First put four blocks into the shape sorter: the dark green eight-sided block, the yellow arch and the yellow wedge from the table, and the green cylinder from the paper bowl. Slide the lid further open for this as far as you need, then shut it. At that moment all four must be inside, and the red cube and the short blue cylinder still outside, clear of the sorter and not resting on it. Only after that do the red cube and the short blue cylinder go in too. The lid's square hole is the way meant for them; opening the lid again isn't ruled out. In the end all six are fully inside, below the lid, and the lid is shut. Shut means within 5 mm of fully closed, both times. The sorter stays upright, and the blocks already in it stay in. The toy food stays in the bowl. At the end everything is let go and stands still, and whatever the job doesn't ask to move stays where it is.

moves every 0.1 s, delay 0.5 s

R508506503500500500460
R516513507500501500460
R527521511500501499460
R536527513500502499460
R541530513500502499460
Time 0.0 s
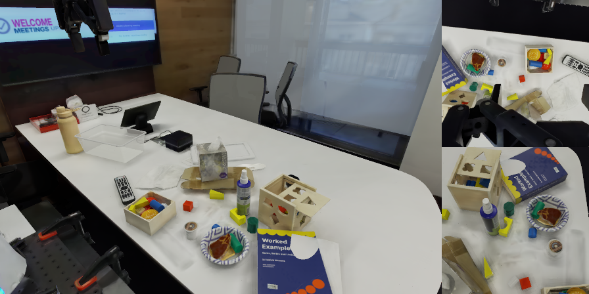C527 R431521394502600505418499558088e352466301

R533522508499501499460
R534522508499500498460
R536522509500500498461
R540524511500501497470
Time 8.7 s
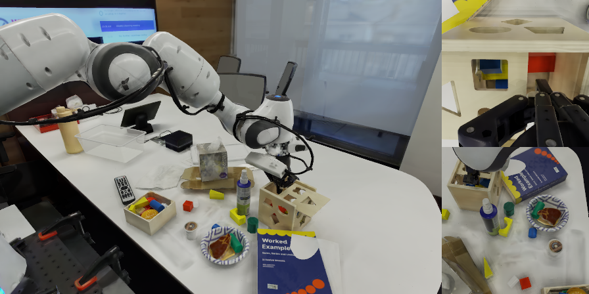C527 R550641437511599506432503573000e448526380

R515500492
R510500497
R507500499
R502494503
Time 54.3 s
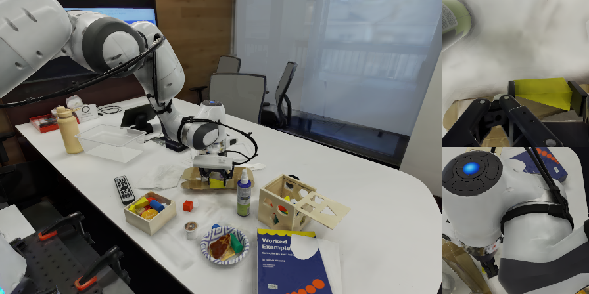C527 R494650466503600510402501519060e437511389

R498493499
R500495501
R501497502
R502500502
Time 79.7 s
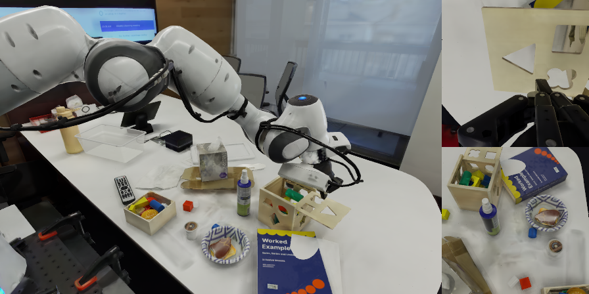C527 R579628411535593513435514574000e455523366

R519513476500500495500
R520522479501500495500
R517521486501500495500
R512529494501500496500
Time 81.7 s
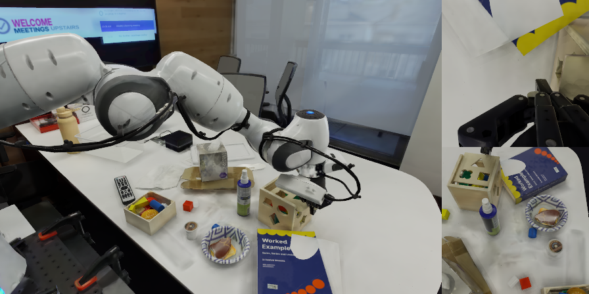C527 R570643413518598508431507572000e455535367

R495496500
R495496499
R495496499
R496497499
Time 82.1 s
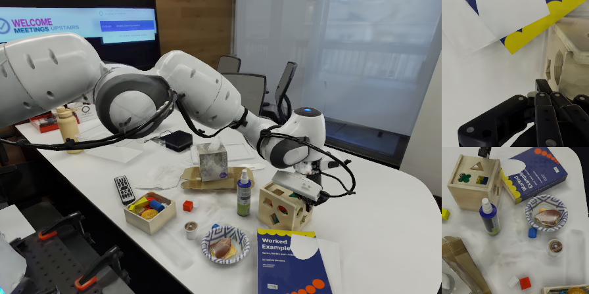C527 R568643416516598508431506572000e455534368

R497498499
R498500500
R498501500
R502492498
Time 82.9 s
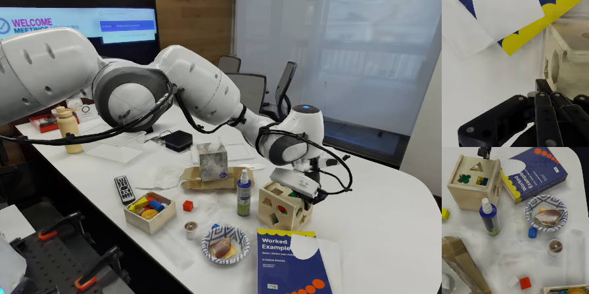C527 R567641416516599506433506574000e455531369

R483464514
R479476515
R480486513
R486491508
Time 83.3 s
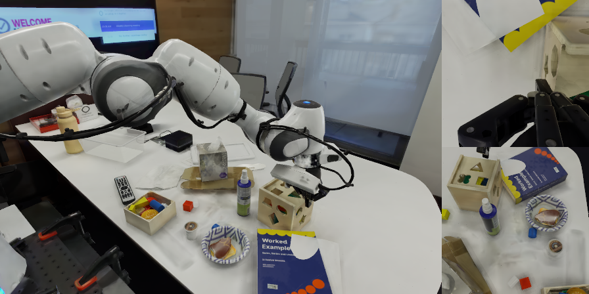C527 R567635416516598507433506574000e454527369

R493494504
R497495502
R500495502
R501495504
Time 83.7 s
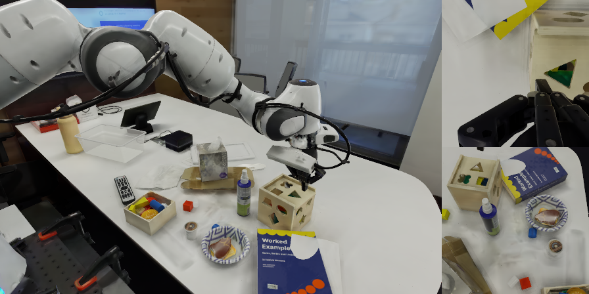C527 R562625422515599507432505573000e452517370

R501495506
R501494507501499497500
R502495506501499497500
R505496504501500497500
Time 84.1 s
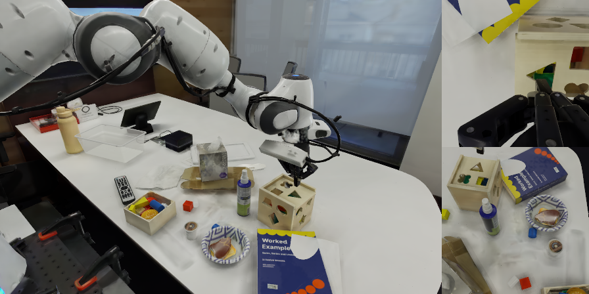C527 R558623424513599506432505574000e450513372

R507498502501500497500
R509499501501500496500
R509499501501500496500
R509499501501500496500
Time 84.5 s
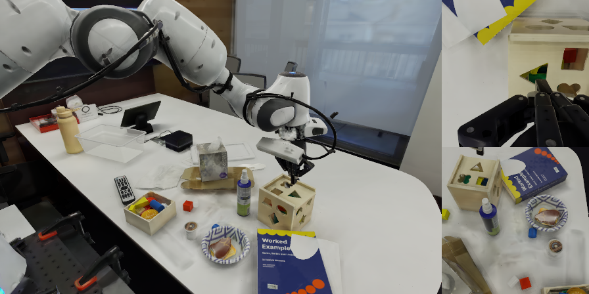C527 R556622425513599506432504573000e449511372

R508499501
R506500501
R504501501
R502501501
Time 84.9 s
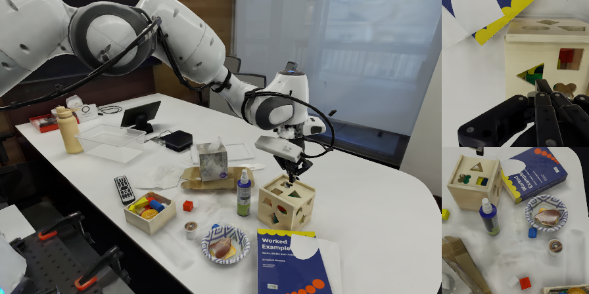C527 R555621426513599506432505573000e449510372

R501502501
R501502501
R501502501
R501502500
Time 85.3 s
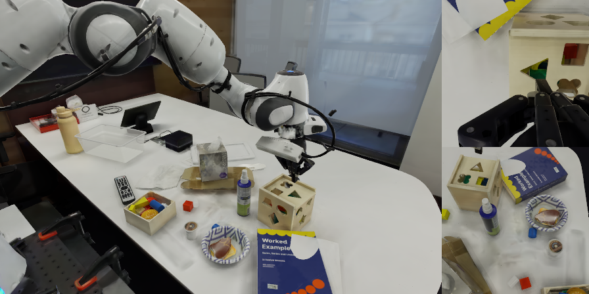C527 R557621426516599506432506574000e449510372

R501502500
R501502500
hold
hold
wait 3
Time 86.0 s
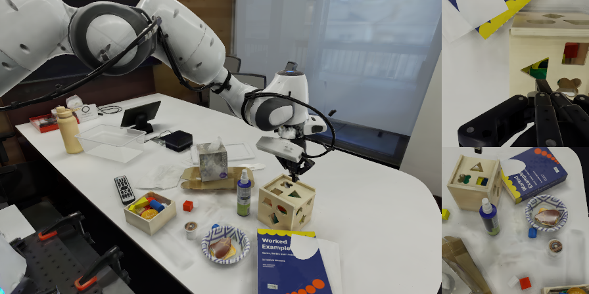C527 R557621426516599506432506573000e449510372

R496501501500496500540
R492503500499493501540
R481506500498486501540
R471509500498480502532
R462510499498476502524
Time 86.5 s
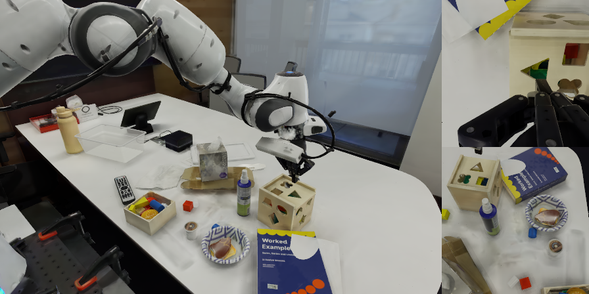C527 R557621426516599506432506573000e449510373

R457508497498474503515
R454505495498473503506
R453503493498472503500
R452502492499472503500
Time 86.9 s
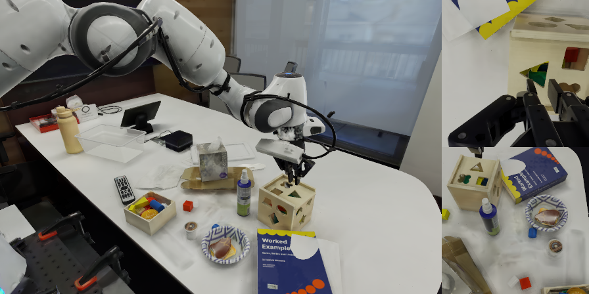C527 R555624426516599506426508567029e448509373

R452502492499472503500
R452502492498472503500
R452501493498471503500
R452501494498471503500
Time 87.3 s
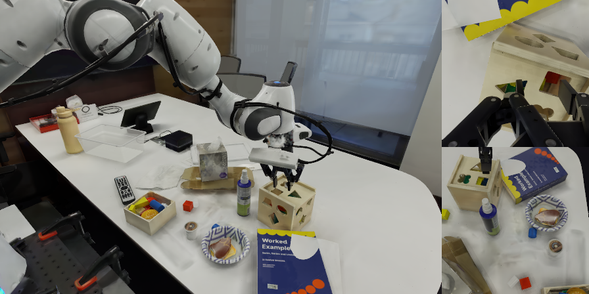C527 R545629426513599505412509546044e447506372

R452501494499472503500
R453501493499472503500
R454502493498472502500
R455501493498472502500
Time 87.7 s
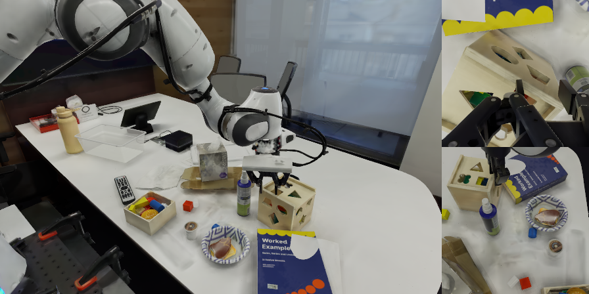C527 R534633425510599505402508520044e446501370

R455501494498472502500
R455501494499472502500
R456501494499472502500
R457501493499472502500
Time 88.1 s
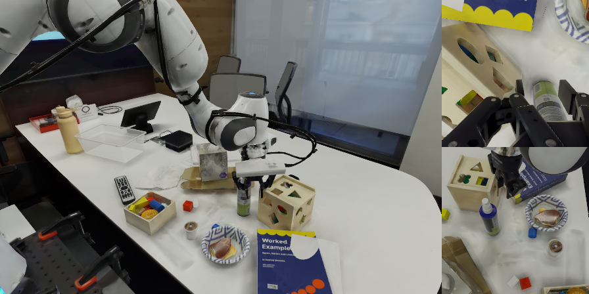C527 R522637425506600504400506493044e445498368

R458502493498472502500
R461503494498472502500
R464505495499472502500
R470508496499477502500
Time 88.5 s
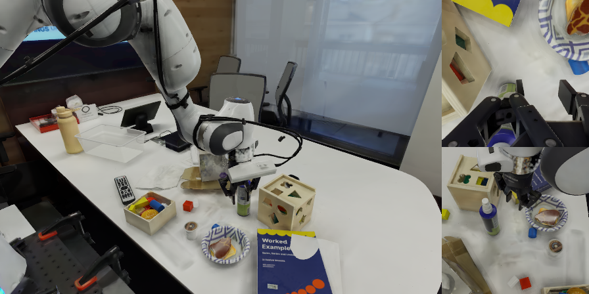C527 R510641424504600502406504466044e444496368

R477509496500483502500
R482510497501488501500
R486510499501491501500
R490508500501494501500
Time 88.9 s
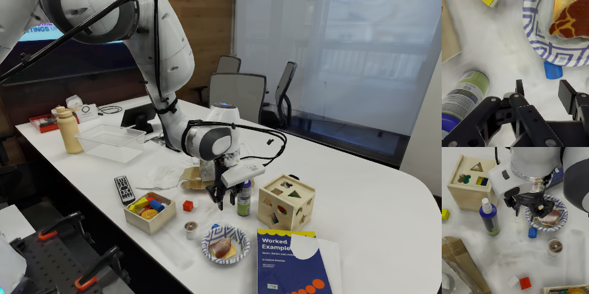C527 R499645423502600500418501442044e444495368

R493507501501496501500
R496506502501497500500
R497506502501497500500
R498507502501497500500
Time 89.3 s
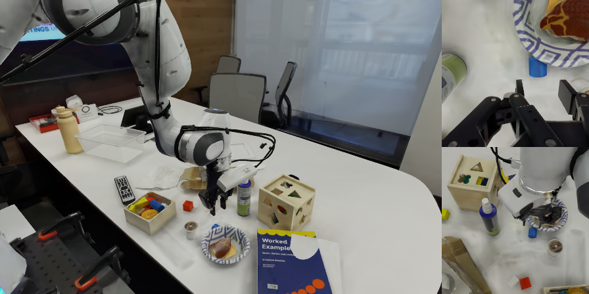C527 R493649422501600499427500432044e444496368

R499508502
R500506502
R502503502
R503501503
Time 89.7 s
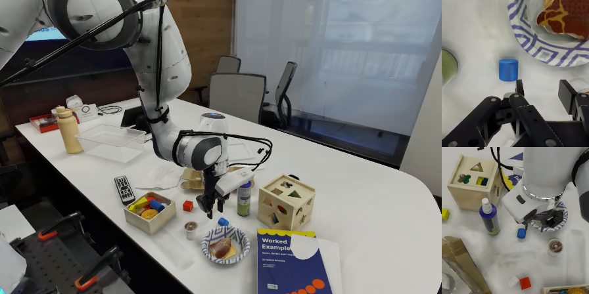C527 R492652422500600499428499431044e445497368

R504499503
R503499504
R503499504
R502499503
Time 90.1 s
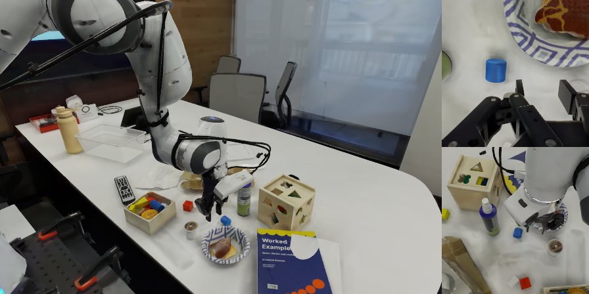C527 R491654422499600499428499431044e445499369

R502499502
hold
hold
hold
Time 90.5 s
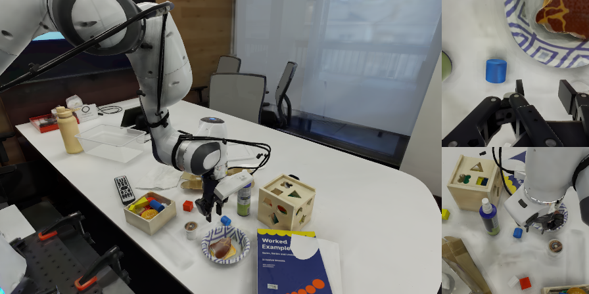C527 R491654422500600499429499430044e446499369

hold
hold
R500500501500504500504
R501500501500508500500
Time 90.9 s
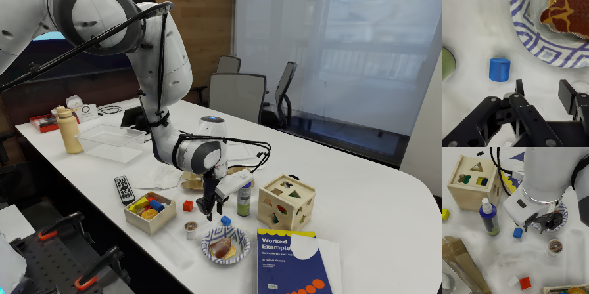C527 R492654422500600500430500429044e445499369

R502500502501515500500
R502500504501520500500
R502499505502525500500
R502499506501527500500
R503499506501529501500
R503499506501529501500
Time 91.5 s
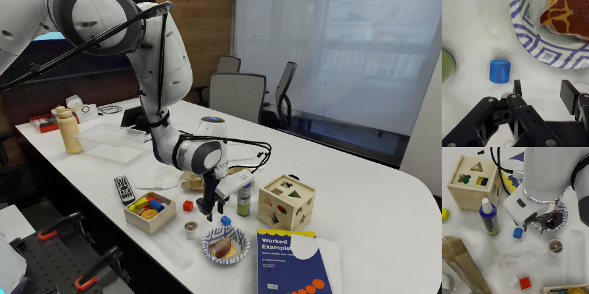C527 R492654422500600500427500432048e445499369

R504499506502530501500
R503500505502530500500
R503500505502530500500
R503500505501529501500
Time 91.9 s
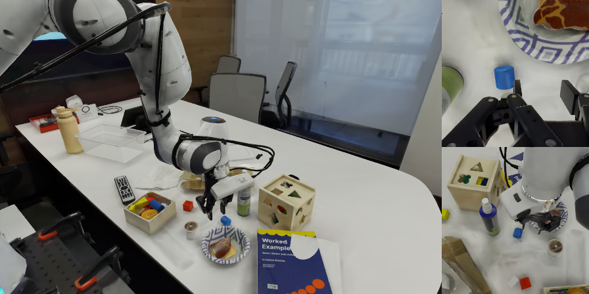C527 R493654423501600501415501448048e445499371

R502500505501529501500
R503500506501530501500
R503500505501530501500
R503500505502530500500
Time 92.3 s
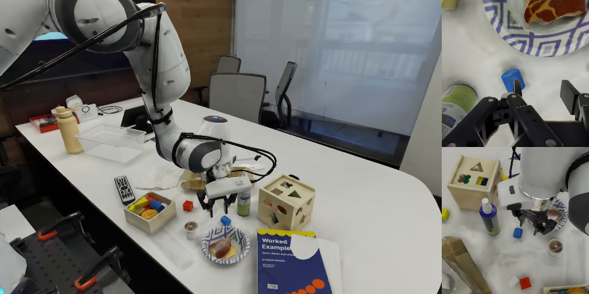C527 R495654425501600502404502473048e443499373

R503501505502530500500
R502501504502530501500
R502501504501530501500
R502501504501530501500
